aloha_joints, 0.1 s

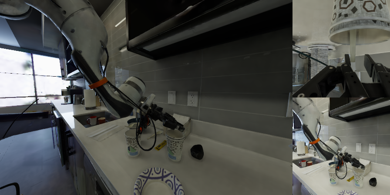R joints -6 7 -1 -130 -95 135 131, 607 -198 155, 44 -76 -48, 87 50 1, 30. Camera 186 -359 340, 74 67 -10, 67 -74 0
[-0.103, 0.128, -0.010, -2.263, -1.667, 2.349, 2.294, 0.34]

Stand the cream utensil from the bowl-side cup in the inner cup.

[-0.096, 0.094, -0.002, -2.281, -1.638, 2.341, 2.268, 0.34]
